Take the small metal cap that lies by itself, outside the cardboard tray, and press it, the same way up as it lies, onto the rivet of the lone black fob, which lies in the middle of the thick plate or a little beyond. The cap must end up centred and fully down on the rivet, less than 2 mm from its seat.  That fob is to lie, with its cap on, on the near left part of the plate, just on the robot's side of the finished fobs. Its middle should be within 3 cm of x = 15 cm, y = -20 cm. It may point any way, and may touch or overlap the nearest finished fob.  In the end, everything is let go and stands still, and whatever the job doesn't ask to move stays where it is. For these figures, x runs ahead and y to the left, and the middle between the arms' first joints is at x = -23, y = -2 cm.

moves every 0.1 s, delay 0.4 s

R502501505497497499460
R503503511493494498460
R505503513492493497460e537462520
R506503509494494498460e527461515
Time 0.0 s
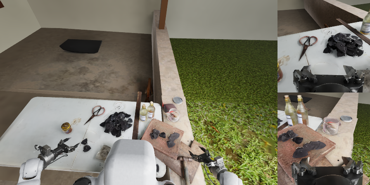C546 R600745344477556579596499528088e586715202 L377742355533555576591503458088e374711212

R507506508493494497471
R506505511492494497484
R505504513492493497495e526471527
R506503509494495497500e519471521
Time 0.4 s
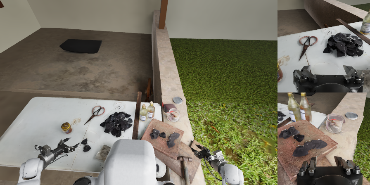C546 R600746348473563573593498536041e596707208 L377742355533555576591503458088e374711212

R506506508494495497500
R505506510493493496500
R506506513492493496500
R506504510494495497500
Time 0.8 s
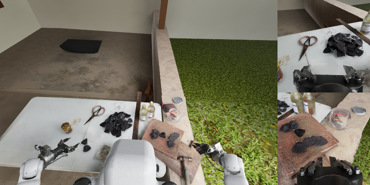C546 R602748353470571563589498545018e606697218 L377742355533555576591503458088e374711212

R506505509495495497500
R505507510494494496500
R504508512493493495500
R504506509494494496500
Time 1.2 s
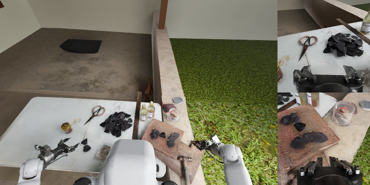C546 R603750357468579553584498554018e613692229 L377742355533555576591503458088e374711212

R505506509495495496500
R506508510494494495500
R504509511494493495500
R504507508495495497500
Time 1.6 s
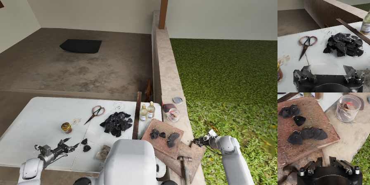C546 R604753361469585543579497562018e617691240 L377742355533555576591503458088e374711212

R504508507495495496500
R504510508495493495500
R502511510494492495500
R504509507495495496500
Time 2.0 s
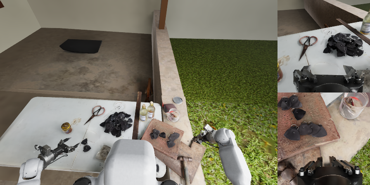C546 R606756364472590533572497569018e621691251 L377742355533555576591503458088e374711212

R502509507496495495500
R504511506495494494500
R501512507495492494500
R502510505496494495500
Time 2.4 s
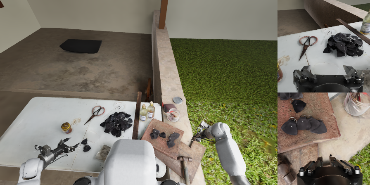C546 R607760368476594524565498576018e622692261 L377742355533555576591503458088e374711212

R501511504496494495500
R502513503495494494500
R501514503495493495500e500495518
R501512503496494495500e499493515
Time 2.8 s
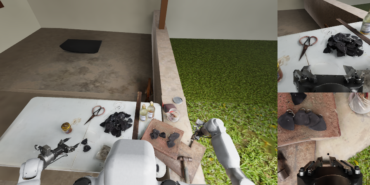C546 R608764370483597516558497582018e623694270 L377742355533555576591503458088e374711212

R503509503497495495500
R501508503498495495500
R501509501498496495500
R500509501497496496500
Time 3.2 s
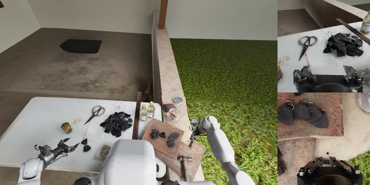C546 R609769371490599508550498587018e623694277 L377742355533555576591503458088e374711212

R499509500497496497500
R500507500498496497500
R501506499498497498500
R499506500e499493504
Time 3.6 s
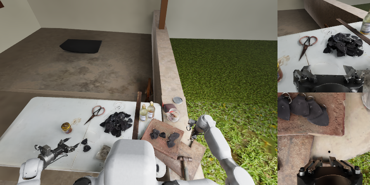C546 R610772372497600505544497590018e622693281 L377742355533555576591503458088e374711212

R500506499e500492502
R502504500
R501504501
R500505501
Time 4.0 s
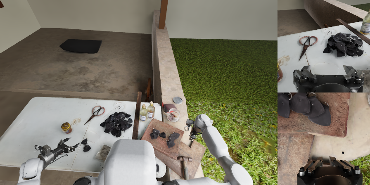C546 R610775373500600503540498592018e622693283 L377742355533555576591503458088e374711212

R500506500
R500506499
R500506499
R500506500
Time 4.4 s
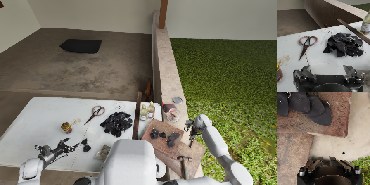C546 R610777373500600503540498592018e622691284 L377742355533555576591503458088e374711212

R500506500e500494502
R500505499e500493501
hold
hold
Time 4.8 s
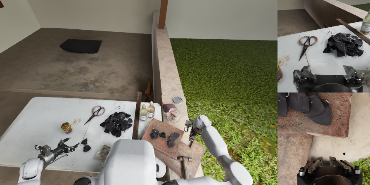C546 R610779373500600503540498592018e622691284 L377742355533555576591503458088e374711212

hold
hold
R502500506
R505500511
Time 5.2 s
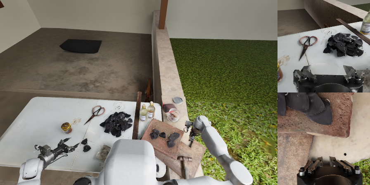C546 R610780373500600502540498592018e621690285 L377742355533555576591503458088e374711212

R507500512
R507501510
R505502509
R505502508
R505502507e498491508
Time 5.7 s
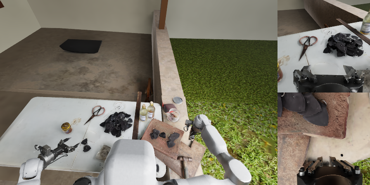C546 R611780376500600502539498592018e621689287 L377742355533555576591503458088e374711212

R504501507e497490508
R505500506
R504500506
R504501504
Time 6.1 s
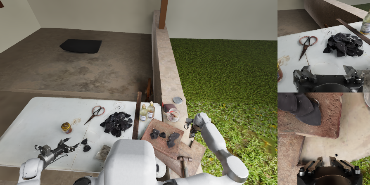C546 R612781380500600502539498592018e620688291 L377742355533555576591503458088e374711212

R503502503
R503502503
R502502504e498491506
R503502504e497490506
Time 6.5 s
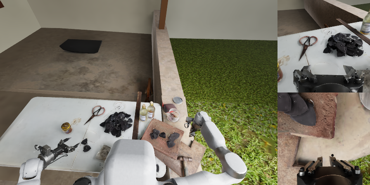C546 R614780382500600503539498592018e619686294 L377742355533555576591503458088e374711212

R505500504
R504500504
R503501504
R502502504
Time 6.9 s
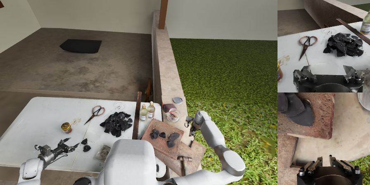C546 R614781384500600502539498592018e618685296 L377742355533555576591503458088e374711212

R502502504
R503501504e497492506
R503501502e497491504
R503499501
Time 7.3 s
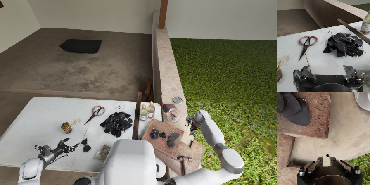C546 R615781386500600502539498592018e617683298 L377742355533555576591503458088e374711212

hold
hold
hold
hold
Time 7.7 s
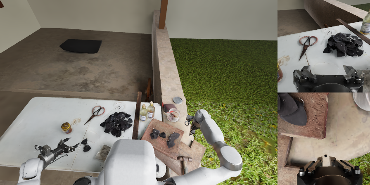C546 R616782387500600502539498592018e616681300 L377742355533555576591503458088e374711212

R501502500
R501504499
R500506498
R500505498
R500506498
R500506498
R500506498e499495502
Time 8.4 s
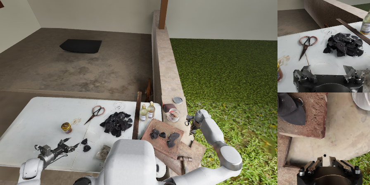C546 R616782387500600503540498592018e616681301 L377742355533555576591503458088e374711212

R500505498e498493502
R501503499
R500504500
R500505500
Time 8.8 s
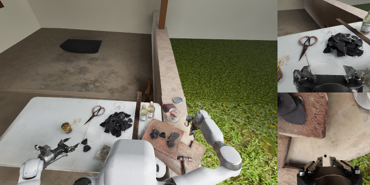C546 R616784387500600502540498592018e616682301 L377742355533555576591503458088e374711212

R500505499
R501505498
R501505498
R501506498
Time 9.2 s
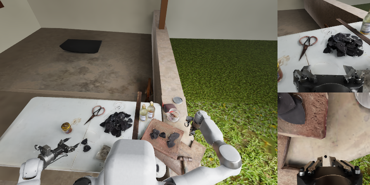C546 R616785387500600503540498592018e616680302 L377742355533555576591503458088e374711212

R501506498
R501506498e499496502
R500500500
R500500500500500500500
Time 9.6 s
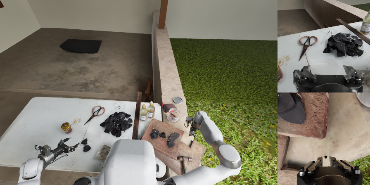C546 R616787387500600503539498592018e616680302 L377742355533555576591503458088e374711212

hold
hold
hold
hold
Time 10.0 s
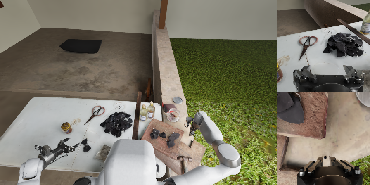C546 R616787387500600503540498592018e615680303 L377742355533555576591503458088e374711212

R500502499
R501503499499500499500
R501503499499500499489
R500503499499500499489
R501502499500500500494
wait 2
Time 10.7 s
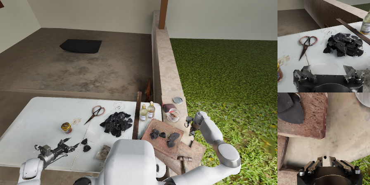C546 R616787387500600503540497592016e615680303 L377742355533555576591503458088e374711212

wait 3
R500495499
R500490499
R496477500
R493468500
R486462501
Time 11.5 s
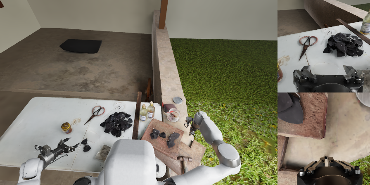C546 R617788387500600503540498592007e615679303 L377742355533555576591503458088e374711212

R481460501
R476464501e496479496
R476469501e495478498
R482479499
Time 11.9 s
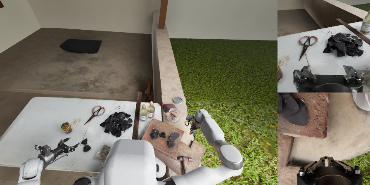C546 R615778386500600502540498592007e615677300 L377742355533555576591503458088e374711212

R487486500
R493494499
R497497501e497493502
R499498501e497493502
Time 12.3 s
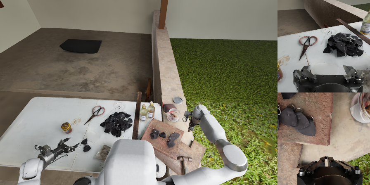C546 R607765386500600503540498592007e615670298 L377742355533555576591503458088e374711212

R500497501
R499498501
R499498501
hold
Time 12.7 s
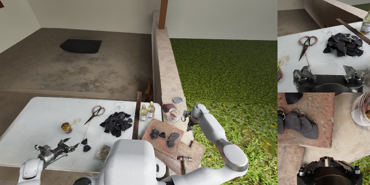C546 R604763385500600502540498592007e614668298 L377742355533555576591503458088e374711212

hold
hold
hold
hold
R495500502e498497503
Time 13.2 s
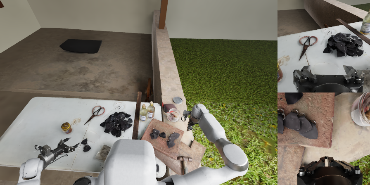C546 R604763386500600503540497592007e614667298 L377742355533555576591503458088e374711212

R484499506500498501500e495492507
R469498510501495501500e490486513
R455499512502493502500e486479517
R445500510501493503500e480474520
R441501506500494502500e475470522
R440502502500495501500e471467522
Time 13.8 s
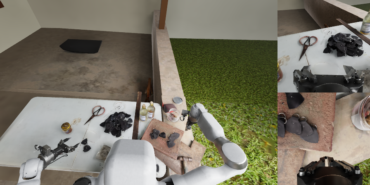C546 R599763387499600503538498592007e612665300 L377742355533555576591503458088e374711212

R444504495499497501500e467466521
R451506489e463465518
R461507486498501498500e461466515
R470508483498503497500e461469513
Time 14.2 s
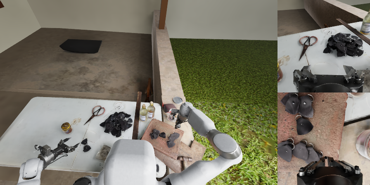C546 R575762391494600505530497595007e603654308 L377742355533555576591503458088e374711212

R480508484498505496500e463473509
R489507484499505496500e466477506
R495505487500505496500e470481503
R499503489499505496500e478486502
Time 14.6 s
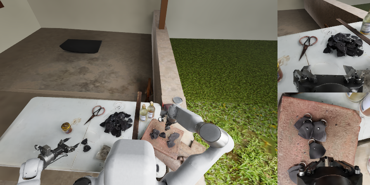C546 R555764386493600503531499595007e588640314 L377742355533555576591503458088e374711212

R501502493499503497500e487493501
R501501498e495497500
hold
hold
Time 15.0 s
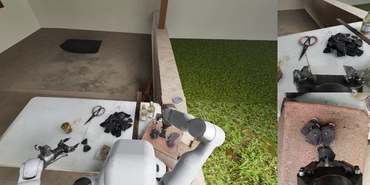C546 R551767381499600503538498592007e575631317 L377742355533555576591503458088e374711212

hold
hold
R500502501
R499504501
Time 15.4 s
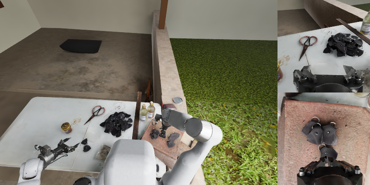C546 R551767380501600502540498592007e571630317 L377742355533555576591503458088e374711212

R498505501e484495506
R498504502e480494507
R501502502
R501503502
R500505501
R499505501e491499505
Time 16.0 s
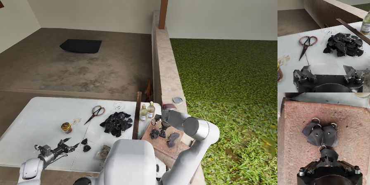C546 R550769380500600502540498592007e569629318 L377742355533555576591503458088e374711212

R498504502e490499504
R501504502
R501505501
R500506501
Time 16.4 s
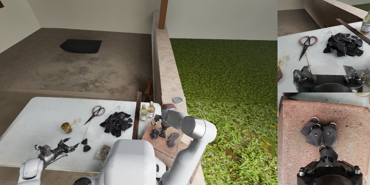C546 R550770380501600502540498592007e566629320 L377742355533555576591503458088e374711212

R499505501
R499504501
R499503501
R499503500
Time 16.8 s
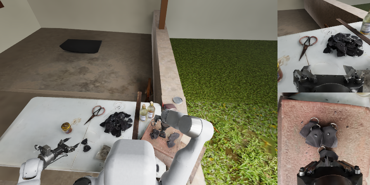C546 R550772380501600502540498592007e564629321 L377742355533555576591503458088e374711212

R500503500
R499504500
R499504500
R499504500
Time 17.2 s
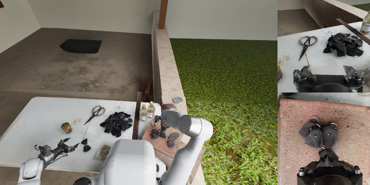C546 R550773380501600502540498592007e564630322 L377742355533555576591503458088e374711212

R500500500
hold
hold
hold
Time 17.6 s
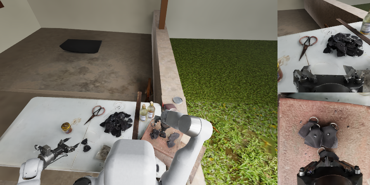C546 R550774381501600502540497592007e564630322 L377742355533555576591503458088e374711212

R501497499
R502493499
R505480498
R506469498
R504479500
R501494501
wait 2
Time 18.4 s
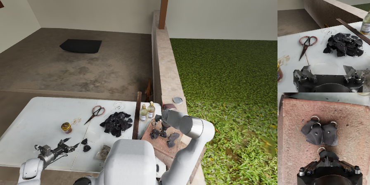C546 R551768380501600502540498592007e564628319 L377742355533555576591503458088e374711212

R484500491e491494497
R453500468501499501500e472482488
R437500445e458473479
R455503444498499499500e464479481
R484503469e484491491
